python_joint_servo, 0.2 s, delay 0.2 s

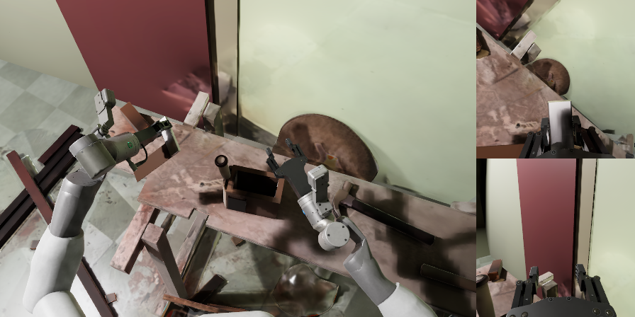R joints 23 49 -35 -113 49 3 -15, 554 -123 267, 89 44 15, 44 -90 4, 50. L joints -68 38 33 -85 -148 33 75, 606 171 291, 65 -41 -64, 19 -73 66, 32. Camera 48 10 1171, 47 -3 -88, -4 -100 1
right.servo_j([0.398, 0.847, -0.609, -1.977, 0.858, 0.050, -0.261])
right.gripper.move(0.050)
left.servo_j([-1.182, 0.662, 0.572, -1.479, -2.589, 0.572, 1.312])
left.gripper.move(0.032)

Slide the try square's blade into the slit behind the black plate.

left.servo_j([-0.999, 0.660, 0.361, -1.745, -2.579, 0.278, 1.271])
left.gripper.move(0.000)
